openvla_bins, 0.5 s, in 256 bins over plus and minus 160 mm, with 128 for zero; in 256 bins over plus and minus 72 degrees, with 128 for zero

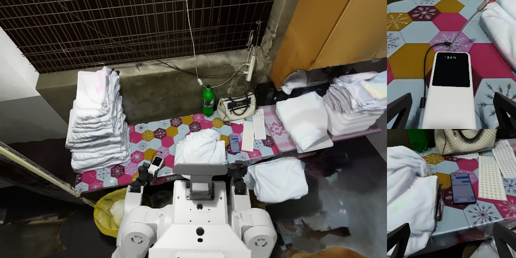R 276 225 1376, 3 -59 81, 100 2 -2, 89. L -288 271 1445, 32 -43 85, 94 29 -20, 89. Camera 1425, -1 -55 -84

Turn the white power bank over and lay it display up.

128 128 128 128 128 128 253 125 133 134 127 129 130 252
